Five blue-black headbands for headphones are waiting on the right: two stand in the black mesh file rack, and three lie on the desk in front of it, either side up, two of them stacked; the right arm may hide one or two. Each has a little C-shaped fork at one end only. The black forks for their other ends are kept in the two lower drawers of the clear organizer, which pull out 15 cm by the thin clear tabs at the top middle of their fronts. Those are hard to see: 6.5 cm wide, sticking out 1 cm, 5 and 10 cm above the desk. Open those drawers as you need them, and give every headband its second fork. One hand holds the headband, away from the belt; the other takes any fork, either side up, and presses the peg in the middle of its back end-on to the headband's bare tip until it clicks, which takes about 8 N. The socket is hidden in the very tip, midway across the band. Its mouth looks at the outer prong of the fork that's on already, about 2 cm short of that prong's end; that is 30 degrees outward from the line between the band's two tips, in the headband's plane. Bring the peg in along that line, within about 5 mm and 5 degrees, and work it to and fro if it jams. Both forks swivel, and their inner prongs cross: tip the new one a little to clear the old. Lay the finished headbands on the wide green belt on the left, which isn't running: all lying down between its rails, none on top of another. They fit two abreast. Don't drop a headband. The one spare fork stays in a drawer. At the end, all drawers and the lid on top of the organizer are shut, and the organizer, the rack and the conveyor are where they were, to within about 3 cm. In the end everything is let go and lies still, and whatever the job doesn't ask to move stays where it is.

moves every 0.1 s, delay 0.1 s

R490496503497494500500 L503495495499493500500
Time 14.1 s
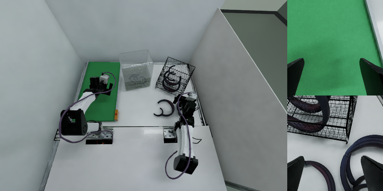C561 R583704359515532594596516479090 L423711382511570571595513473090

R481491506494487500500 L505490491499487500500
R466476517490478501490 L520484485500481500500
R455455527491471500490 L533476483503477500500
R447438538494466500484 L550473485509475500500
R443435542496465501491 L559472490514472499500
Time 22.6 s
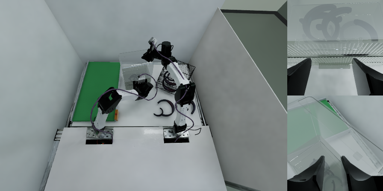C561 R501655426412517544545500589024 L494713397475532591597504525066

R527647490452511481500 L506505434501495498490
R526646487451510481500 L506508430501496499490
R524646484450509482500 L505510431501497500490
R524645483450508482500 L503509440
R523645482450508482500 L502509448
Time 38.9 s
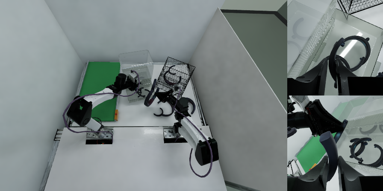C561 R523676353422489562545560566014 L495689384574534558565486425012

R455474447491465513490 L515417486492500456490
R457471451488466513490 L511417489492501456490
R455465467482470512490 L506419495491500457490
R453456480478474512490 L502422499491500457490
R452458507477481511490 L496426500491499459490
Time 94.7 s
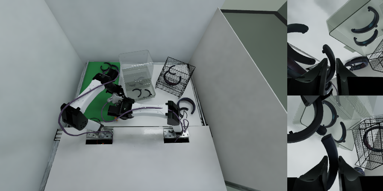C561 R483686344499553585553429545014 L463692357518597518540476589033

L493492495498504499500
L486486498498505498500
L480480502499504498500
R503497502498504506490 L476473503501505498500
R506493504497508511490 L474471501502506499500
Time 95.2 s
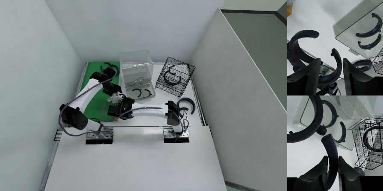C561 R483686344499553585554429545014 L456689357514598517541479588034

R509488509495513520490 L478468484504515501500
R511482513493517526490 L481465470507523503500
R514474519492521532490 L493465459514531502500
R516466522492523536490 L501466457520535501500
R515465519494521534490 L510478461522537500505
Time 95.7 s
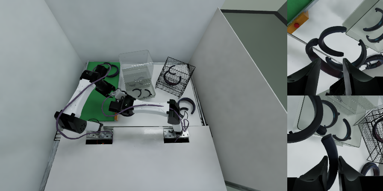C561 R486683349503556583575444535014 L448678349515596525560471575034

R512468516495517530490 L516494465520537501505
R509478511496512522490 L521509478516532502507
R506486508496508515490 L526513491515528501500
R503490504496504510490 L523515502509518500500
R502490501497502508490 L518517509504509498500
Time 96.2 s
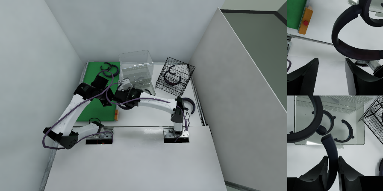C561 R489678354504558581590462523014 L454680336522592532585465540042

R501490500497501507490 L512511512502503497500
R501490501498501507490 L510505511502502497500
R501490501498501507490 L509499509503502496500
R501490501498501507490 L509497508503502496500
R501490501498501506490 L508497507503502496500
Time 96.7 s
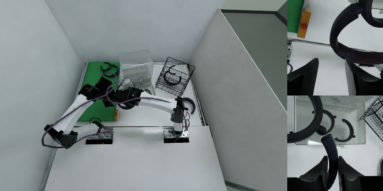C561 R489678354504559580590464523014 L455683337522592532586466539042

R501490501499501505490 L508497507503502496500
R500493500499500503490 L507498505502502496500
L506499503501502497500
R501503499 L504500501
R501504500 L502500500
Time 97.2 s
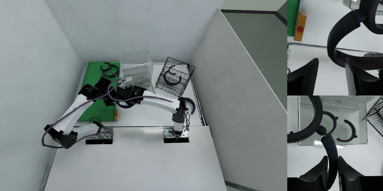C561 R489674354501560580592469523014 L456683339525591534585463537042

R501503500
R501503500
R500503500
R500503501
R500503500
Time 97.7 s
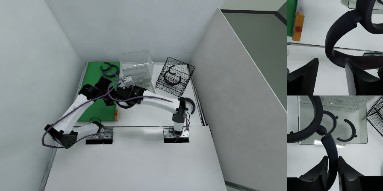C561 R489675354501561579592469523014 L457683339526590534585462536042

R500503500
R500503500
R500503500
R500503500
R500503500
R500503500
R500503500
R500503500
R500503500
R500503500
R500503500 L502506503500498499500
R500502500 L505511507501496497500
L506516509501496497496
L507515511502495496500
L506509510502496496495
L504506508502497497500
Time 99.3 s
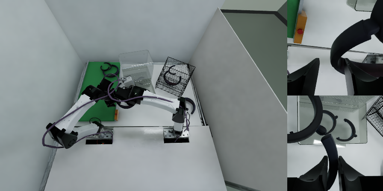C561 R490675354501561579592469523014 L457690339524592531585465539038

L504500506502497497500
L504498505502498497500
L504497505502498497500
L504497505502498497500
L504497504502498497500
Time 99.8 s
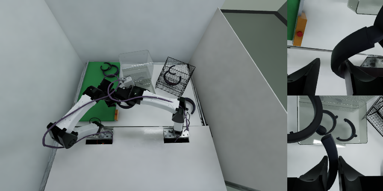C561 R489675354501561579592468523014 L457691340524592532585464540037

L504497504502498497500
L504497503502498497500
L503497502
L502497501
L501498500
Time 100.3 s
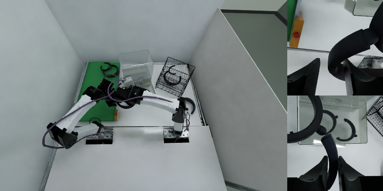C561 R489675354501561579592468523014 L458690341526591534583461541037

hold
hold
hold
hold
L500500499499501501464
L500500499499501501464
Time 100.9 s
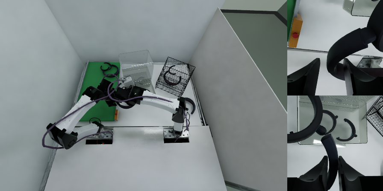C561 R489675354501561579592468523014 L458690341526590534582461541023

L500500499499501501478
L500500500500501500487
L500500500500500500487
L500500500500500500487
R499500500500500501523
R500500500500500501523
R500500500500500501520
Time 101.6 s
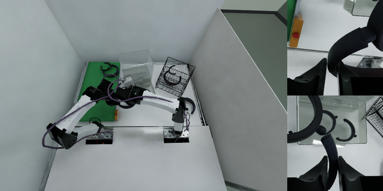C561 R490675354501561580592468523034 L458690341526591534583461541014

hold
hold
hold
hold
R504494494500501498500
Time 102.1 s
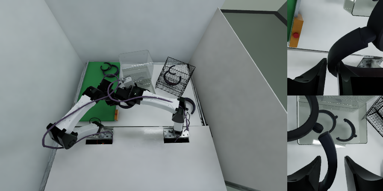C561 R489676354501561580592468523036 L458690341526591534583461541014

R508489489499502495500
R507476482496502497500 L494511500498506504490
R503465477495501501500 L487523499496512509490
R516477475486502502500 L464532498492520516490
R533496474477503501500 L443536496489525521490
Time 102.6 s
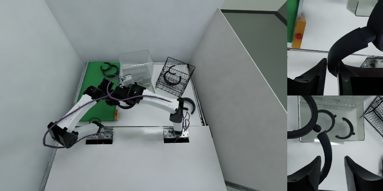C561 R489666350500562579594472521036 L455695341522593529587468537014

R555516481472505501500 L425533497487528521490
R569519488470508504500 L417532495485530520490
R581518492473511507500 L413532495484531518490
R577513493476511510500 L413532495484532516490
R571518491480510510500 L416532494484531514490
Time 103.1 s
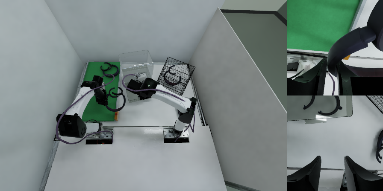C561 R517673349510582557597478514036 L425707344505599509598493520014

R567522492482509509500 L421532493485529512490
R564526493486509510500 L440535494489523509490
R563527494489510511500 L457537494493516506490
R562528495493510511500 L479535494495511503490
R561528498496510511500 L491531494497506501490
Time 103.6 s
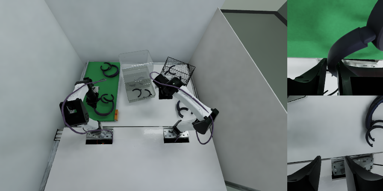C561 R549683347515590540599487493036 L405721343498600495600502501014

R560531502500509510500 L496522494498503501490
R560532505504509509500 L498514492498502501490
R560533508507508507500 L498507493498502501490
R561531512510507505500 L498503493497502501490
R564532514511506503500 L498502493497502500490
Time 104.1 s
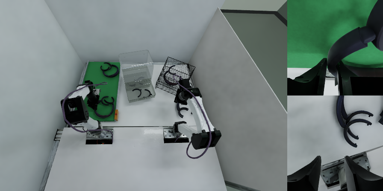C561 R579697344520591536593493465036 L404726343497600496600503499014

R566533516512505502500 L498501492496502500490
R567531512513503500500 L498501492496502500490
R567528510514502499500 L498501491496501500490
R559524506513500498500 L498501492496501500490
R550521504512499498500 L499500493497501500490
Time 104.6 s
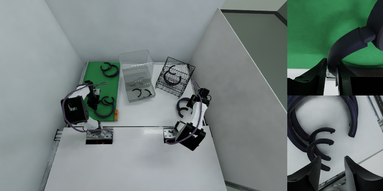C561 R608712340529588536582496443036 L404727343498600495600502498014

R534513504510498499500 L499500494
R523506504508499499500 L500500494
R512500508507497500500 L500500495
R504499509506496501500 L500499497
R500500510505495502500
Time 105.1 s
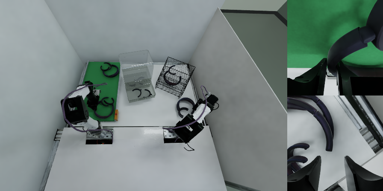C561 R618716337533586539579497439036 L404727341498600493600502497014

R498500509504495502500
R498500509504495502500
R498500508504495502500
R498500507504496502500
R498500505503497501500
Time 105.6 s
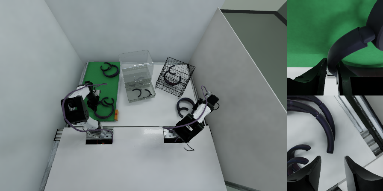C561 R617716338531585542581499441036 L404727341498600492600502497014

R498500504
R499500502
hold
hold
hold
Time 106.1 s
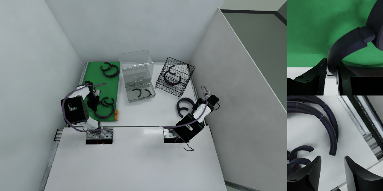C561 R617716339530585544582501443036 L404727341498600492600502497014

hold
R506509505500498500500 L500499501501499501521
R511517511500496500500 L500500501501499501521
R511529511500497500500 L500500501501499501520
R510535509
R506531505501500498500 L502487496499499500500
R505526505501500498500 L505475492496499499500
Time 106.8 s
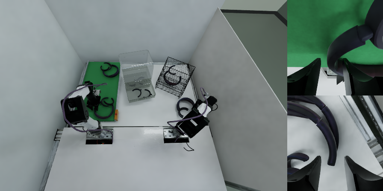C561 R618728341526587542583502445036 L404726341498600493600502497034

R505517505 L507461496498497500500
R503511504501500499500 L508452504502495501500
R503504503 L524457514510495503500
R502501503 L541466519516497504500
R501500502 L563476521521504504500
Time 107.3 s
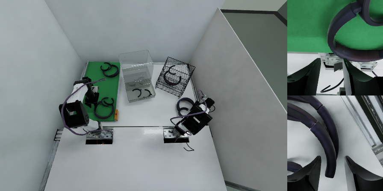C561 R619733341526587543583502445036 L409712343495600500600505499034

L574480524525507504500
L581486527526510502500
L584491532527511500500
L584495535526509498500
L585494539527508495500
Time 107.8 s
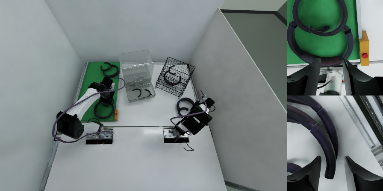C561 R619733341526586543583502445036 L440705348497596529597510477034

L585493544526504492500
L588489549526502489500
L590486554525498486500
L592486554523497484500
L589489553521495483500
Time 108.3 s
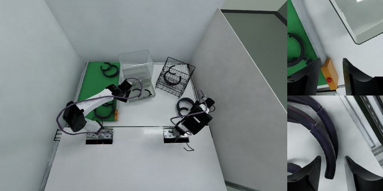C561 R619733341526586543583502445036 L470705359507587549595510469034

L586491552519494482500
L576494548516494483500
L567496544514494485500
L550496534511496488500
L537495525508497491500
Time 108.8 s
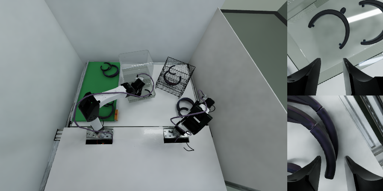C561 R619733341526586543583502445036 L493707373514579560596502474034

L525493517506498493500
L520492513506499494500
L517493511506499495500
L516494510505499495500
L515494510505499495500
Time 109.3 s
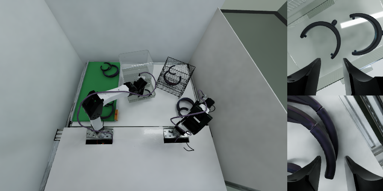C561 R619733341526586543583502445036 L496707375516578561597500475034

L515494509505499495500
L514495508505499496500
L511496506504500497500
L506497504
L502498503
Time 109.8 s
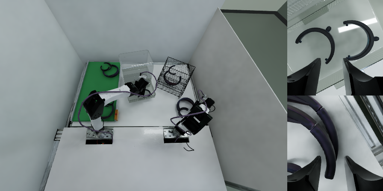C561 R619733341526586543583502445036 L500706377518574564597498475034

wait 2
L498501500
L498501499
L498501499
L498501499
L498501499
L498501499
L499501499
L499501499
L499501499
L499501499
L499501499
L499501498
L499501499
R500500500500500500464 L502511504500500499500
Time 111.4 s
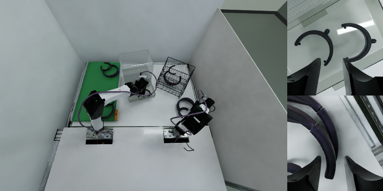C561 R619733341526586543583502445036 L500705377519574565597497475034

R500500500500500500464 L505521510501499496500
R500500500500500500478 L506534510501500497500
R500500500500500500486 L503545509
R497493497499500501486 L500545506
R494486494497500502486 L500538505500500499500
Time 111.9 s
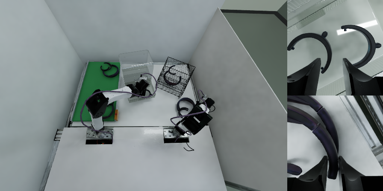C561 R619733341526586543583502445015 L501716378518574564597498476034

R495475495 L501524505
R498464498499500500490 L501514504
R506461505502500498490 L499508502
R509465508503499496490 L498506502
R506477506502499498490 L498506501
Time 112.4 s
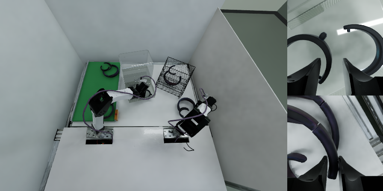C561 R618726340525587541583502444015 L501721379519574565597497476034

R503485504 L497506501
R503487504 L497506501
R504487505502499498490 L497505500
R505486506503499497490 L499503500
R506486506503499497490 L500502499
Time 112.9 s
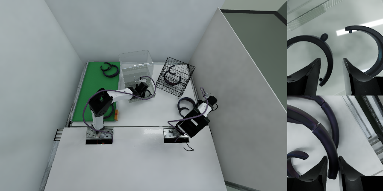C561 R618725340524588540583503444015 L501722380519573565597496476034

R506487506503499497490 L499502498
R504490505502499498490 L498502498
R501495503 L498502498
L498502498
L498502498
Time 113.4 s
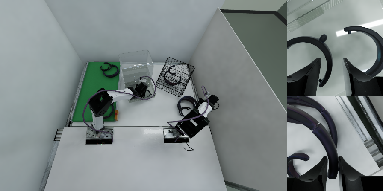C561 R619722341526587542583502444015 L501722380520573566597496475034

L498502498
L498502498
L498502498
L498502498498500501466
L498502498498500501466
L499502498498500501479
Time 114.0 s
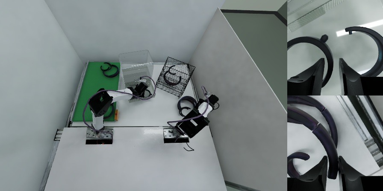C561 R619722341526587542583502444015 L501722380520573566597496476010

L500501497499500501491
L500501497499500501491
L500501497499500501491
L496491495498500503491
L492481492497500505491
R487492501504505506490 L491464492498502507491
